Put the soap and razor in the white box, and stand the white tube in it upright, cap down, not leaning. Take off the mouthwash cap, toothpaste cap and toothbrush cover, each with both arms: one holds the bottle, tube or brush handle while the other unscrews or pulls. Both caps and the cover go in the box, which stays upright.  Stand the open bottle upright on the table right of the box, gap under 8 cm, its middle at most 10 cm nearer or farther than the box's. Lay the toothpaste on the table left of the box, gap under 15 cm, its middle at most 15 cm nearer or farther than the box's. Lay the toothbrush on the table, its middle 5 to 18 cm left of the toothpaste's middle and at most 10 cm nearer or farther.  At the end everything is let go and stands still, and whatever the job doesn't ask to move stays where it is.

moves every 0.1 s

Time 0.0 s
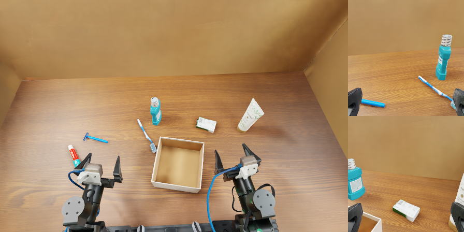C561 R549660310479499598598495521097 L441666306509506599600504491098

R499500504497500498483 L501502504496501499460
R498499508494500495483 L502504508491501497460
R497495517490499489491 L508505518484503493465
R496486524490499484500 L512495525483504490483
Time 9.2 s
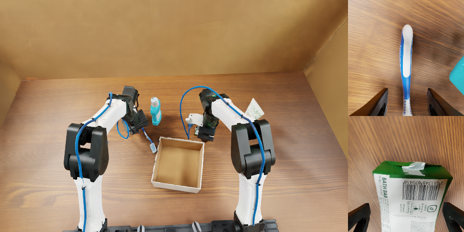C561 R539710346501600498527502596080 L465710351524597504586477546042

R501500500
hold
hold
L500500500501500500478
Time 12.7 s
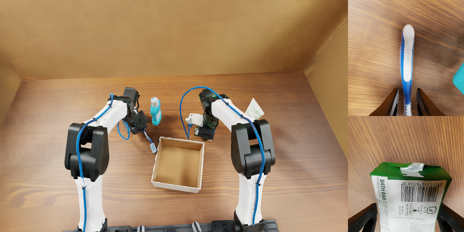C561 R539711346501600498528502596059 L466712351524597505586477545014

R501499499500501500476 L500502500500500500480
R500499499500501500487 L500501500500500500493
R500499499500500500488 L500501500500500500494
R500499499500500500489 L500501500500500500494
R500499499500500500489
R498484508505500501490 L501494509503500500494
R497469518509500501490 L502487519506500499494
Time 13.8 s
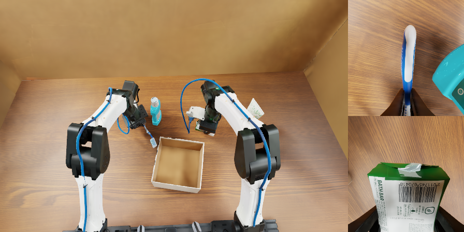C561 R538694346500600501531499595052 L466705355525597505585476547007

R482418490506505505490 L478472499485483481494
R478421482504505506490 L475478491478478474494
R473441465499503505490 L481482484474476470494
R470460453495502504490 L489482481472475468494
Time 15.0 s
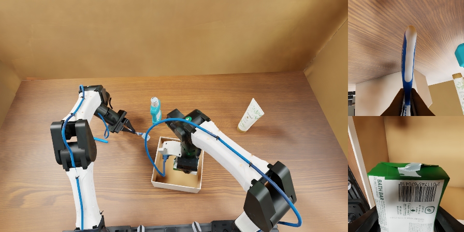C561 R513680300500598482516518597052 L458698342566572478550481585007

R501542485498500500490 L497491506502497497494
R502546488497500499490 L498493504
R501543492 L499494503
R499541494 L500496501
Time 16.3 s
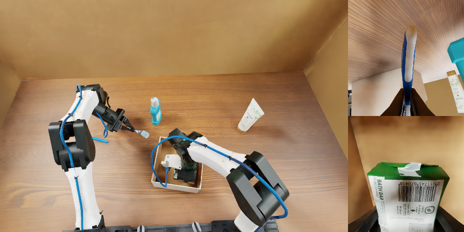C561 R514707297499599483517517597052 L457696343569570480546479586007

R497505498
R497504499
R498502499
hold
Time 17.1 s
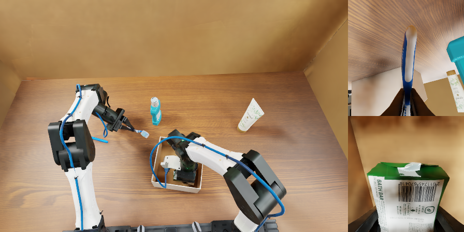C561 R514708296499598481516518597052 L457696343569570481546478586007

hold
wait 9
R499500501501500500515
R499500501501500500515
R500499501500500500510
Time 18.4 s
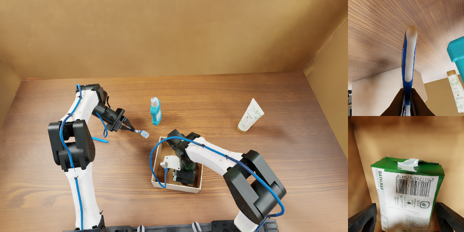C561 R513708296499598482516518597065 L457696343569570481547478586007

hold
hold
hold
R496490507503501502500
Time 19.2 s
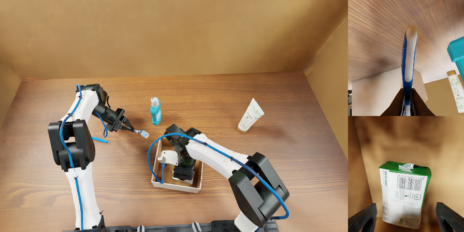C561 R510701300496599486515515598065 L457696343569570481547478586007

R495446509505500504500
R495440508504501503500
R496437507503501503500
R492444508507503505483
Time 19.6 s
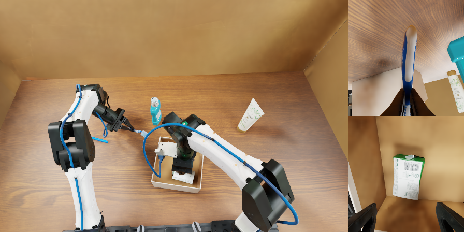C561 R508683302495599487515514598061 L457696343569570481547478586007

R489451508511505508483
R484470509517508512491
R479484511522511516500
R472493519526514521500
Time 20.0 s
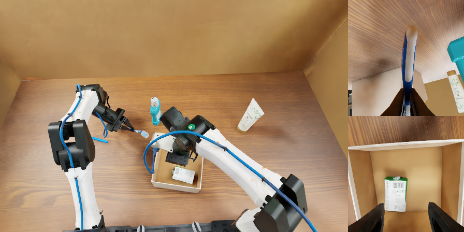C561 R501674307479598505519499598048 L457696343569570481547478586007

R470497523526516524500
R469498529524517525500
R470500529522517525500
R477497526517514521500
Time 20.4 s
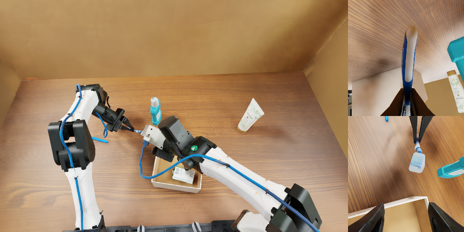C561 R483671320447574543539476589048 L457696343569570481547478586007

R485494520513512516500
R496496512507509509500
R503503504502506502500
R507509499499504499500
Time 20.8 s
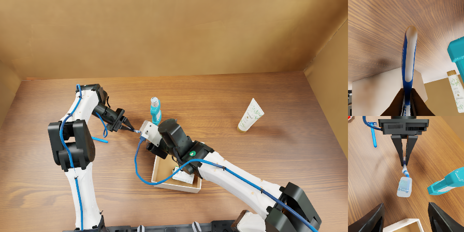C561 R479668324442562552547474584048 L457696343569570481547478586007

R506508499499503499500
R506507499499503499500
R505506499500503499500
R504504500
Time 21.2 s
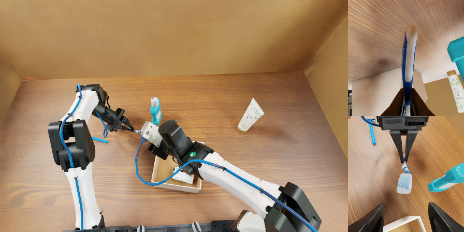C561 R480670324443563553549474583048 L457696343569570481547478586007

R503501500
hold
R500498499
R500497499
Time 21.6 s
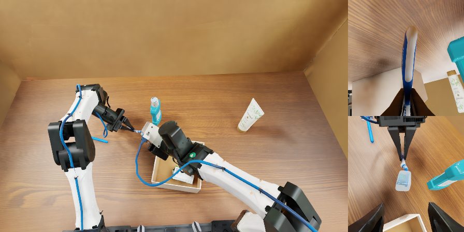C561 R481671324444564553550474583048 L457696343569570481547478586007

R500497499
R500497500
R500497500
R500497500
R500498500
hold
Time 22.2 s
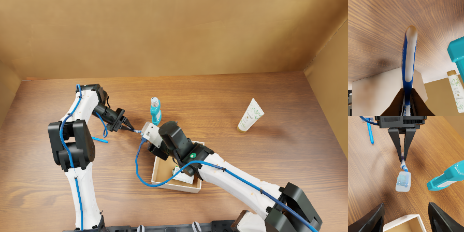C561 R481670324444563554550474583048 L457696343569570481547478586007

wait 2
R495501503
R491503507
R488507509499499499500
R485513512
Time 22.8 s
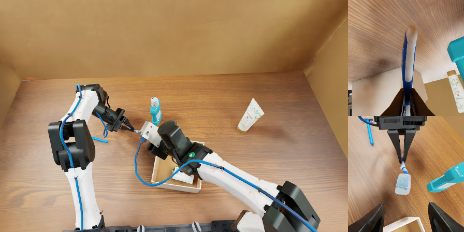C561 R479671325444563554550474583048 L457696343569570481547478586007

R482515514
R481514514
R483515513
R485516513
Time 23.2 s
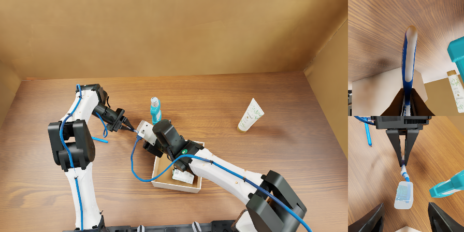C561 R475675328444563553549474583048 L457696343569570481547478586007

R488515511
R489513510
R490507508
R491502507
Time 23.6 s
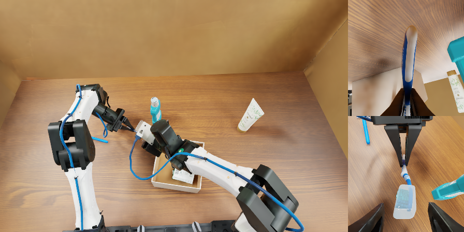C561 R474679330444564553549474583048 L457696343569570481547478586007

R492500507
R493501506
R494504505
R494505504
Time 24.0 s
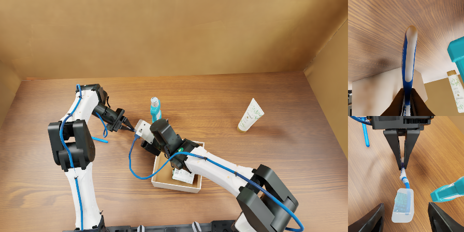C561 R473677330444563554549473583048 L457696343569570481547478586007

R494505504
R494505504
R496505503
R498502501
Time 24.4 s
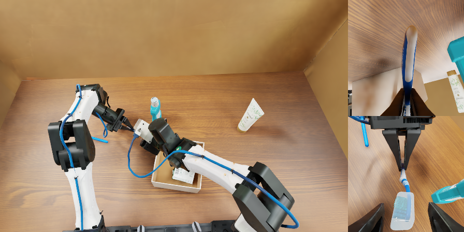C561 R472679331444563553549474583048 L457696343569570481547478586007

hold
hold
hold
hold
hold
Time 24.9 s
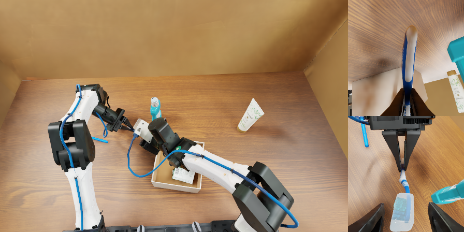C561 R472678331444563553549474583048 L457696343569570481547478586007

R500501500500500500462
R500501500500500500462
R500501500501500500483
R501500502501501500490
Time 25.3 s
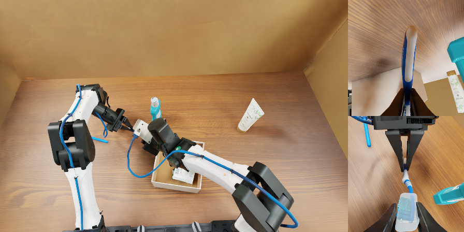C561 R471679331443564552548474584021 L457696343569570481546478586007

R502500502501501500490
R502500502501501500490
R505499498
R509498494
R512494491
R515489488
R520482484501501500490
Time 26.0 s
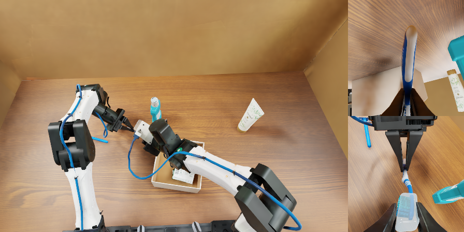C561 R473677329443563553549474583021 L457695343569570480546478586007

R523477481502501501490
R521468482500503504490 L498498492501501501494
R519462485497505506490 L497494483503503502494
R518467484488510509490 L490496471511511506494
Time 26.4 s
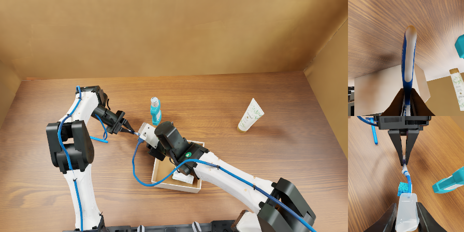C561 R478671323444565551550477584021 L457695339568570479548478585007

R519472485480514511490 L483500465519518510494
R516486485470519511490 L475506458524525516494
R513497483463521511490 L468511454527530520494
R510499480460524511490 L463515452526535524494
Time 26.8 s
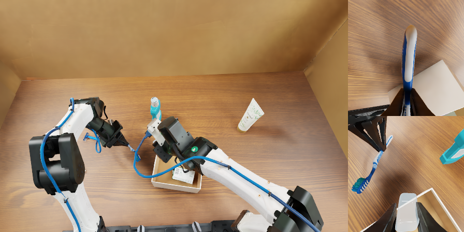C561 R486670318452579539566503575021 L452696325552584485570468563007

R509501478458527510490 L460517452523537527494
R509503476458530507490 L458518454518538529494
R509502476459532506490 L457519454513538531494
R510501476460534503490 L461522463508533528494
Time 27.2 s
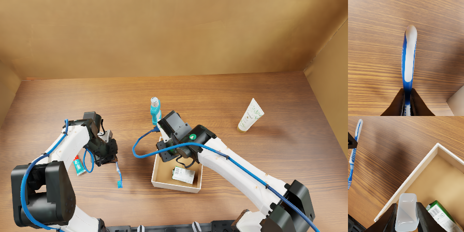C561 R491673310462591515585528545021 L440701309522597491594481529007

R511502475460535500490 L466524470504528525494
R511504473462535496490 L476526485501519519494
R511506471463535493490 L484527495499513513494
R510517468468530491490 L490521505500507508494
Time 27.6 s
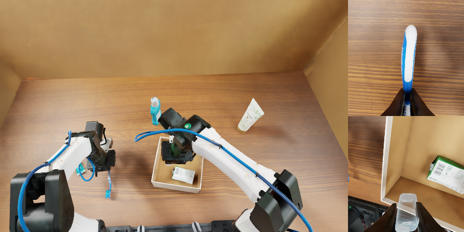C561 R496675302472596492596528508021 L434707304505600493599496511007

R509527467473525491490 L495518506499505505494
R503537469481517493490 L498513502498503503494
R500545469486510494490 L500510500498502502494
R493545475491506497490 L501508498498502502494
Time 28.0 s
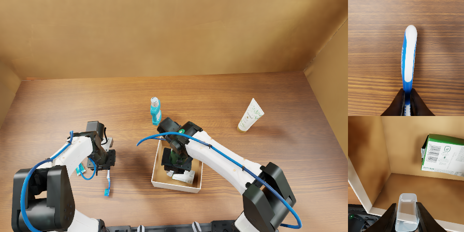C561 R498686296477595480597520484021 L432709306502600495600499508007

R493544477493504498490 L501508498497502502494
R495542481494503499490 L502508497497501501494
R498540483495502499490 L502508498497501501494
R498532489496502500490 L502506499
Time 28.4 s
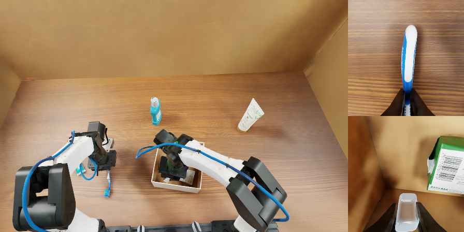C561 R494701292477595480596520482021 L432711306501600493600500507007

R497525493497501501490 L501504499
R496516496498501502490
R496511496498500502490
R499507494497500501490
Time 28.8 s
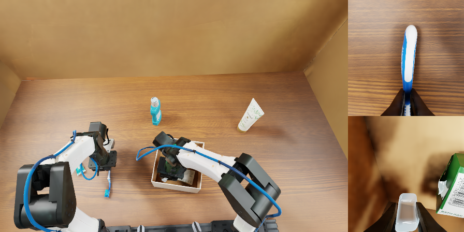C561 R492706294474595482596523482021 L432711305500600492600500507007

R501505491496500500490
R502504490496500500490
R502503490496500500490
R502503490496500500490
R502503490496500500490
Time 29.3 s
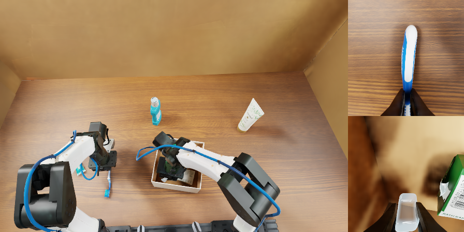C561 R492706294474595482596523482021 L432711305500600492600500507007

R502503491497500500490
R503503492497500500490
R503503492
R503502492
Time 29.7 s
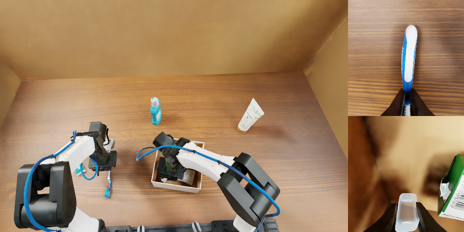C561 R492706294473595482595523482021 L432711305500600492600500507007

R503502492
R503502492497500499514 L500500500500500500524
R503502492497500499513 L500500501500500500524
R502502494498500499508 L500500501500500500516
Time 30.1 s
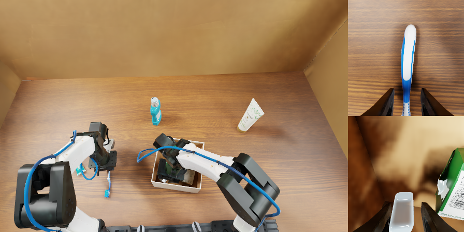C561 R492707292474594480596523481033 L432711305500600492600500507029

hold
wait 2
R494487507503500503500 L499487511505500500500
R488476514506500506500 L499474520509500500500
R487467515507500507500 L494462519510498501500
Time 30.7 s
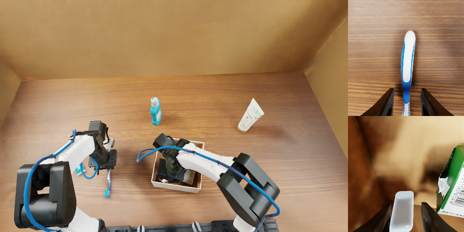C561 R492706292473594479595523481033 L432709307500600494600500507029

R487459516508500507500 L488453515511495501500
R492450515507500507500 L472460505511488501525
R495445517508500507500 L457470499512481502525
R501442520507500506500 L441480503516474504512
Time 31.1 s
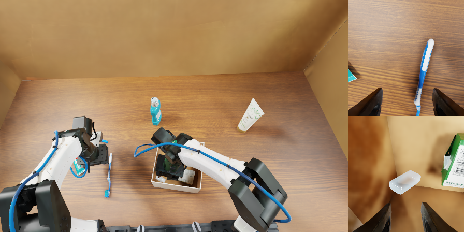C561 R491695293472594481595524481033 L423699310498600506598501520054

R507442522506499504500 L433488506518472506500
R511445523505499503500 L432492511520474508500
R511449520505498503500 L435493511519477509500
R512462512504498503500 L450491510516483508500
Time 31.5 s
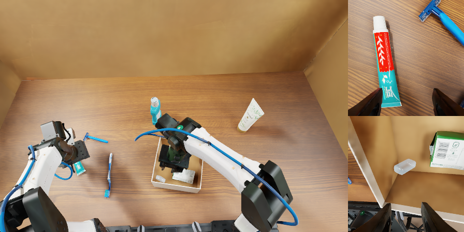C561 R495681297475594478596521480033 L401696316484595528588501547054

R513474506502498501500 L462491507512488506500
R509482504502498502500 L479493501507493504500
R502485507504498503500 L489496497503496502500
R499486508505499504500 L495498494
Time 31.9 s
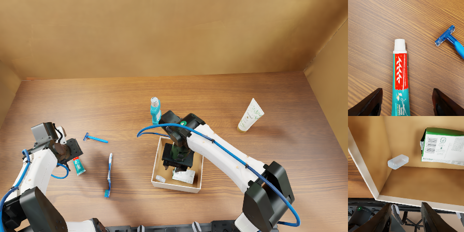C561 R498679296477594476596518480033 L395695318479592533585501552054

R499486508505499504500 L495497495
R499486508505499504500 L495497495
R499486508505499504500 L495497495
R499488506504500503500 L496496496
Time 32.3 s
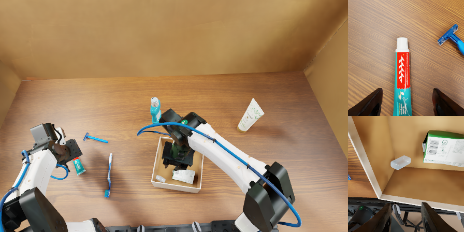C561 R498678297476594477596520481033 L395696317478592533585501553054

R500491503503500502500 L497496498
R500496502 L499498499
hold
hold
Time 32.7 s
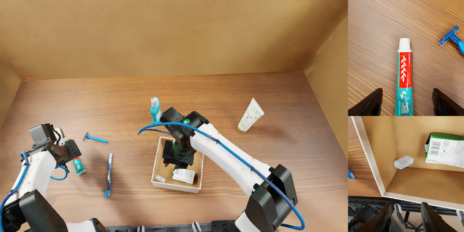C561 R498676298474594479596523481033 L394695317477591534584501554054

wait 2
L501511496497500498500
L501523493494500497500
L501537493494500497500
L500548493494500497500
L500547494496501498500
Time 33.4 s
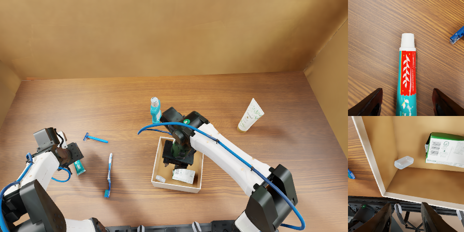C561 R498676298474594479596523481033 L393704316478592532583501555054

L500541497498501498500
L500526501500501500500
L500515503500502500500
L501509502
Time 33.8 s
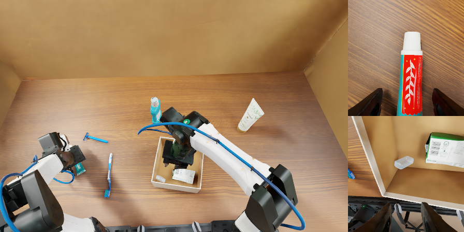C561 R498676298474594479596523481033 L392710317476591535583501556054

L502508500
L503509499498502499500
L503509499498502499500
L504509498497502498500
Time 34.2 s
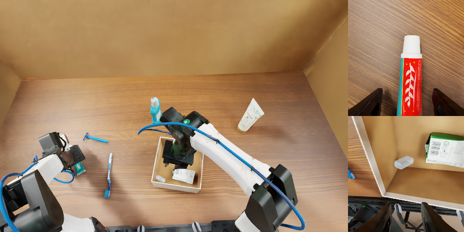C561 R498676298474594479596523481033 L392710318475590535583501556054

L504509497497502498500
L503507498498502499500
L502504499
L502502499
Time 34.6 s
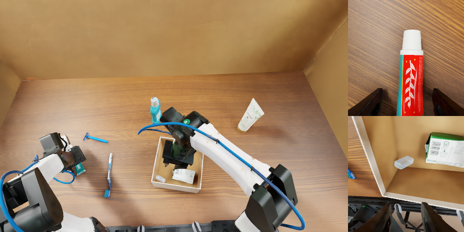C561 R498676298474594479596523481033 L392712317476591534583501555054

L502502500
L501501500
hold
L501501500500500499460
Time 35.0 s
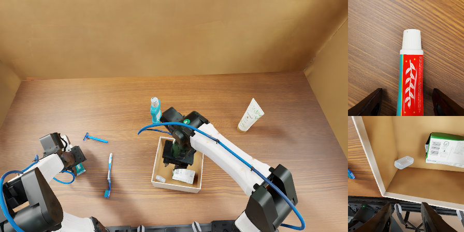C561 R498676298474594479596523481033 L392712317477591534584501555044

L501501500500500499460
L501501499499500500476
L500500499499500500488
L500500499499500500488
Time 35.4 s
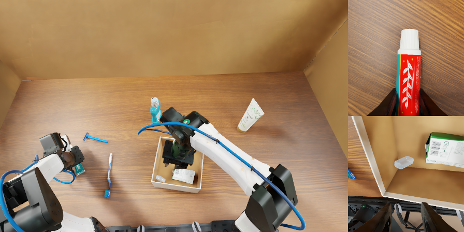C561 R498676298474594479596523481033 L392712317477591534584501554022

L500500500499500500488
R499504501499500500525 L495484508503500502490
R498508502497501499525 L490468516507500505490
R492508504496502502512 L492458515508502505490
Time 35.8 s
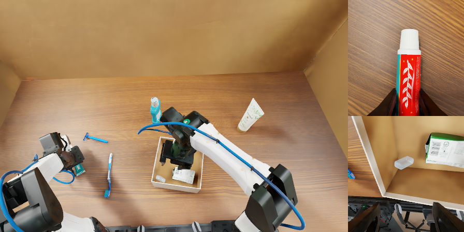C561 R498676299474594479596523481057 L393711317478592533584501554022

R487507507495504505500 L495449512509505506490
R480504508494505509500 L507452504510512504490
R475501510494506512500 L519461496509519502490
R471501510493506514500 L532471493511529499490
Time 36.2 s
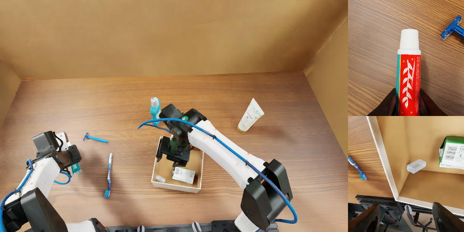C561 R492676302465591478592530476057 L396700315480589540590501544022

R471501509491505514500 L541479490512536497490
R470501508490505514500 L546479494515541497490
R470500508490504515500 L549477497518545497490
R470499508490503515500 L551476499520547497490
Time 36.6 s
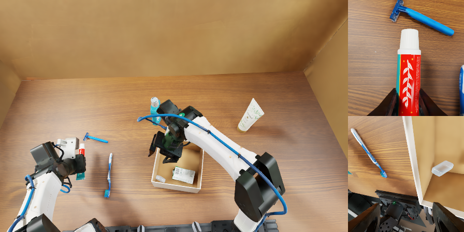C561 R484676306451584475586541470057 L409697311501585552600494507022

R470498508489503515500 L553475498521549497490
R469498508489502515500 L552472501523551496490
R469498507489502515500 L550469505525552496490
R470498508488501515500 L551468504528553495490
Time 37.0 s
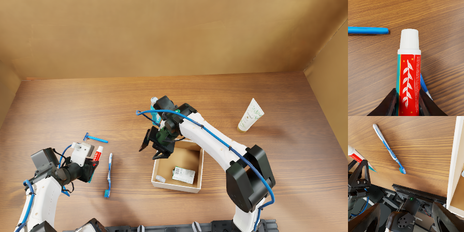C561 R476675309441575472579550465057 L423694308530578555593489465022

R470498508488501514500 L551465504530554494490
R471496507488500514500 L550465503531550493490
R473494505489499514500 L547466502532546491490
R479490502491498513500 L540471500526536490490
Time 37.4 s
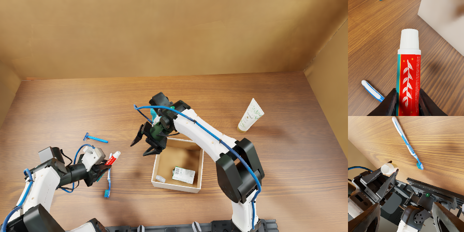C561 R467673313430563466571557460057 L440690304566563541560488421022

R483488500494498511500 L532475499522526490490
R489491498495498508500 L519478504518515493490
R493496498496499505500 L510481508515508495490
R495501498496499503500 L505483510511504497490
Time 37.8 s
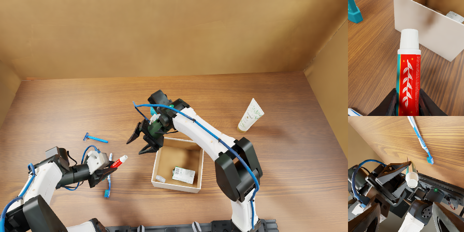C561 R464670313426557464568561459057 L446688302575556536546495411022

R496504498497499502500 L504484510508502497490
R496504499497499502500 L503485509507501497490
R496504499497499502500 L503485509507501497490
R497505499 L502487507505501497490
